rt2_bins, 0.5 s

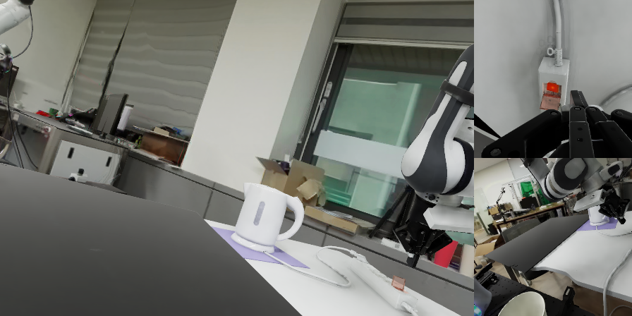R 506 -341 129, 26 -34 -90, 44 87 -20, 0. Camera 50 410 208, 89 -45 3, -44 -84 31

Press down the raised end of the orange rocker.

0 132 120 117 124 128 123 255
